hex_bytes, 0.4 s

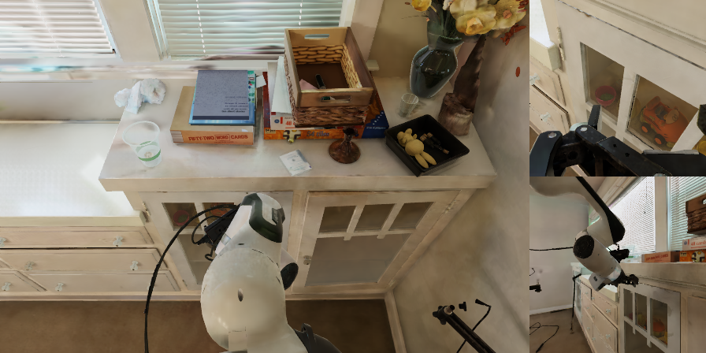R -137 863 509, -54 48 70, 77 -6 63, 88. Camera 1143, 0 79 61, 100 0 0

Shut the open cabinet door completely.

7F9807808800800800002
